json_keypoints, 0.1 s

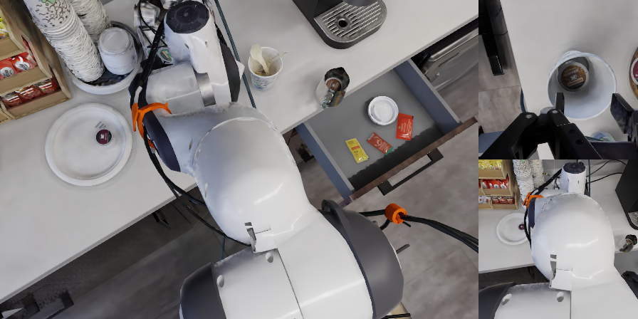R 539 -96 172, 0 0 -100, 99 -13 0, 52. Camera 163 25 1086, 23 -13 -96, -49 -87 0
{"arm": {"points": [539.4, -96.0, 292.3, 503.4, -91.6, 172.3, 574.8, -101.1, 172.2]}}

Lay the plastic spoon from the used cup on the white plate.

{"arm": {"points": [543.6, -107.6, 307.4, 508.0, -107.7, 187.2, 580.2, -108.8, 187.5]}}
